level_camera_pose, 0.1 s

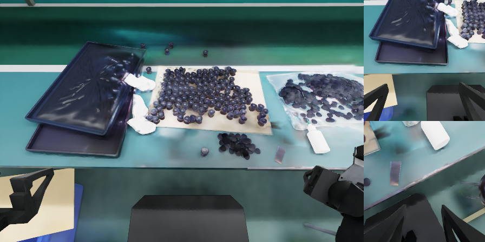R 336 424 68, 24 87 43, 88 0 -48, 50. L -297 303 60, 0 71 71, 100 0 -1, 100. Base. Camera 501, -1 87 49, 100 1 0
R584606267524587543588500452050 L426576265500571571600500499100 B500500500

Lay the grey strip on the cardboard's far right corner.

L426576265500570571600500499099 B509503500
